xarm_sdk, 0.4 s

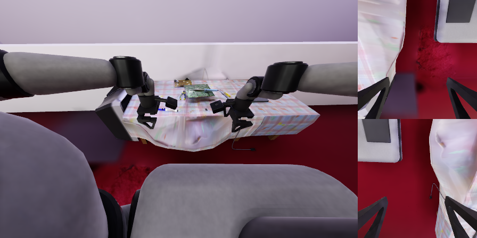R 361 -166 215, 1 2 -100, 100 4 1, 89. L 369 177 225, 1 -1 -100, -100 0 -1, 89. Base. Camera 60 60 547, 69 1 -72, 1 -100 0
right.set_servo_cartesian([361.3, -166.0, 215.4, 179.5, -1.3, 92.5])
right.set_gripper_position(842)
left.set_servo_cartesian([369.2, 176.6, 224.9, -179.2, -0.5, -90.0])
left.set_gripper_position(839)
base.move(0.0, 0.0, 0.0)

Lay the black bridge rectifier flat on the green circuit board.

right.set_servo_cartesian([361.4, -165.8, 215.5, 179.4, -1.4, 92.6])
left.set_servo_cartesian([369.2, 176.6, 224.9, -179.1, -0.5, -90.0])
left.set_gripper_position(838)
base.move(19.5, -2.4, 0.0)
